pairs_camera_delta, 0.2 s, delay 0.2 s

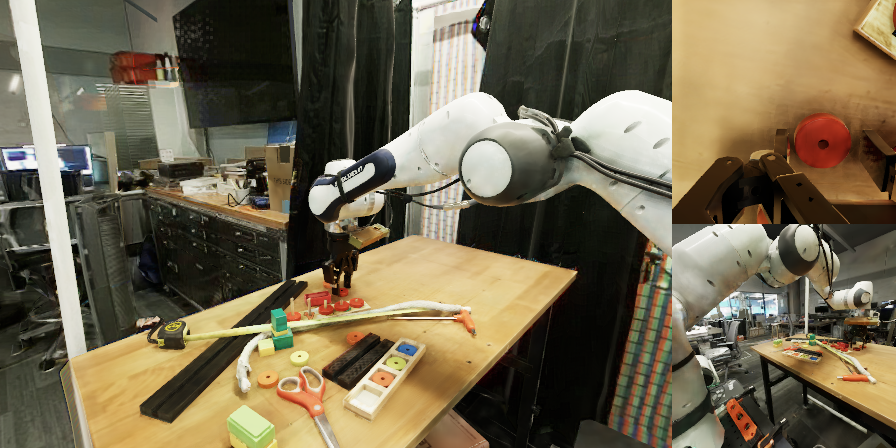R 16 176 942, 3 97 25, -59 21 -78, 47. Camera 423, -3 -97 -25

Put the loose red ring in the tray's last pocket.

position x=+0 y=+0 z=+0 grip=-47
